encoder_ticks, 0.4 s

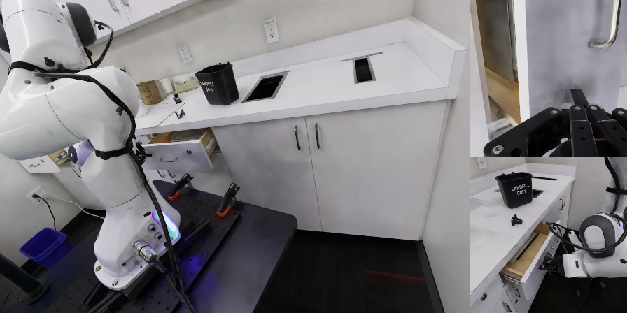R joints 54 46 15 -116 -111 126 63, 336 517 -97, 80 13 -59, -58 -10 -81, 0. Camera -150 -498 356, 62 59 -51, 52 -80 -29
2668,2570,2216,723,786,3483,2760,0

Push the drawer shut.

2632,2642,2174,845,716,3524,2734,0
